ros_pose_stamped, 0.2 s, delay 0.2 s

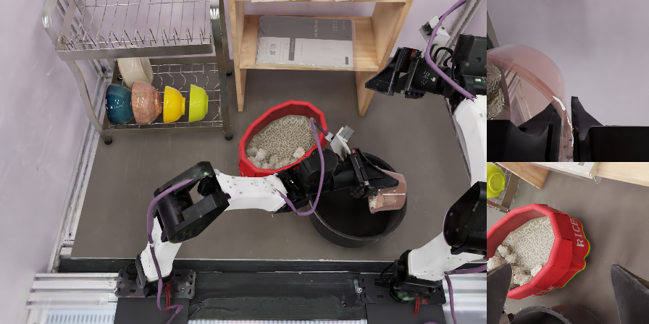R 421 -245 276, 66 61 -43, 36 -77 -53, 85. L 195 -253 208, 25 -97 -8, -8 -10 99, 6. Camera -160 36 950, 48 5 -88, 3 -100 -4
right_pose: {position: {x: 0.4206, y: -0.2447, z: 0.2756}, orientation: {x: -0.844, y: -0.050, z: -0.412, w: 0.339}}
right_gripper: {position: 0.0848}
left_pose: {position: {x: 0.1949, y: -0.2534, z: 0.2081}, orientation: {x: 0.732, y: 0.055, z: 0.118, w: 0.669}}
left_gripper: {position: 0.0059}

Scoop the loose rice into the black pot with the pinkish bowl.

right_pose: {position: {x: 0.4204, y: -0.2447, z: 0.2755}, orientation: {x: -0.844, y: -0.049, z: -0.412, w: 0.339}}
left_pose: {position: {x: 0.2147, y: -0.2236, z: 0.2190}, orientation: {x: 0.620, y: 0.120, z: 0.083, w: 0.771}}
left_gripper: {position: 0.0000}
